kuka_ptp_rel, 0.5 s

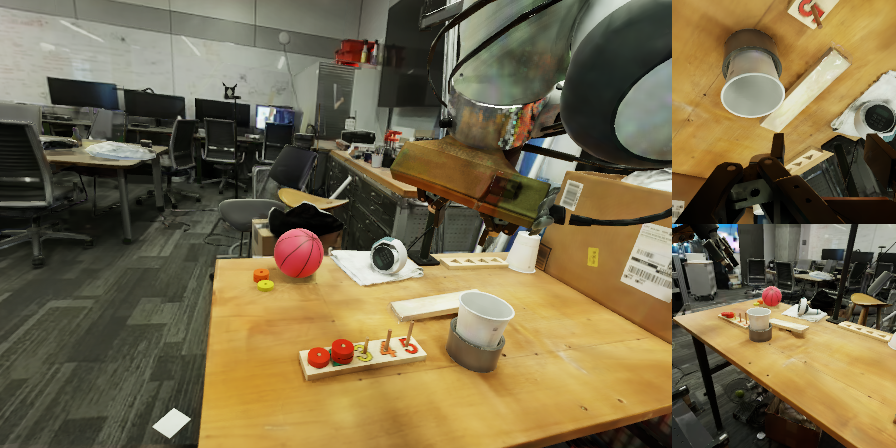R joints 8 -16 26 -131 -31 124 101, 477 211 253, 43 -33 -84, 75 64 14, 57. Camera 106 510 387, 91 -28 -32, -26 -96 11

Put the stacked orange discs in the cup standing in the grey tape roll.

PTP_REL {A1 0.89, A2 11.81, A3 -0.26, A4 11.87, A5 10.65, A6 -3.76, A7 4.65}
GRIP(57.1)
